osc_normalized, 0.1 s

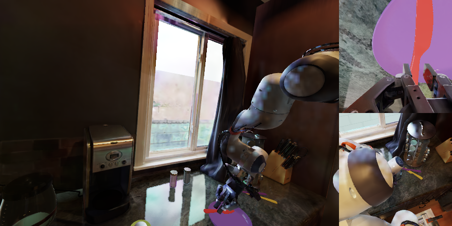R 418 41 33, 17 53 -83, -95 30 0, 26. Camera 41 577 528, 86 -51 -10, -50 -86 8

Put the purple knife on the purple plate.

[-0.001, -0.004, 0.022, 0.000, 0.000, 0.000, 0.41]
